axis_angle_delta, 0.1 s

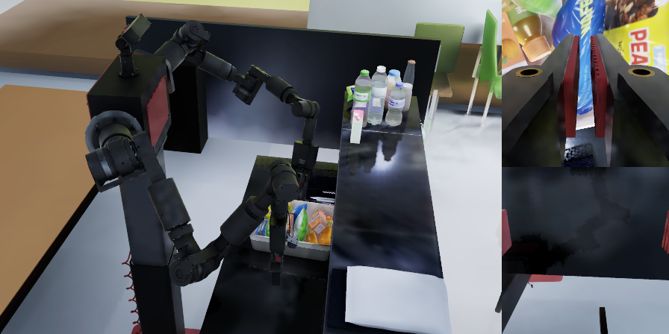R 449 -440 379, 1 1 -100, -4 -100 -1, 86. L 497 219 165, -11 -33 -94, -95 32 0, 7. Camera 488 -1562 1513, -8 82 -56, 99 10 0

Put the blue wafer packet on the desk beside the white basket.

right position: 0.0 0.0 0.0; rotation: 0.46 0.18 0.87 0.1
left rotation: 0.12 0.04 0.99 0.1; gripper: 0.0
